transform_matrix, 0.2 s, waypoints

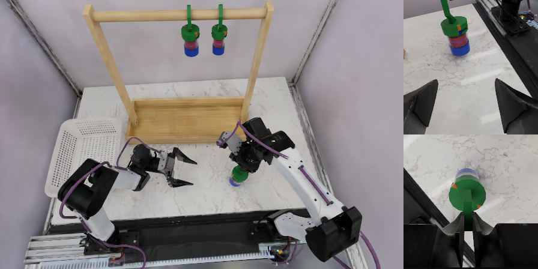R 207 -196 171, 19 35 -92, 86 -51 -2, 10. L 215 -6 125, -22 -97 -2, -97 22 -13, 77. Camera -105 -36 965, 50 -2 -87, -6 -100 -1
right matrix: 0.476 0.858 0.191 0.207 0.782 -0.513 0.354 -0.196 0.402 -0.019 -0.915 0.171; gripper: 0.010
left matrix: -0.127 -0.967 -0.223 0.215 0.011 0.223 -0.975 -0.006 0.992 -0.126 -0.018 0.125; gripper: 0.077

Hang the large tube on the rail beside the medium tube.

right matrix: 0.077 0.980 0.186 0.203 0.843 -0.164 0.513 -0.160 0.533 0.117 -0.838 0.195; gripper: 0.000
left matrix: -0.099 -0.972 -0.214 0.215 -0.009 0.216 -0.976 -0.002 0.995 -0.095 -0.030 0.121; gripper: 0.078
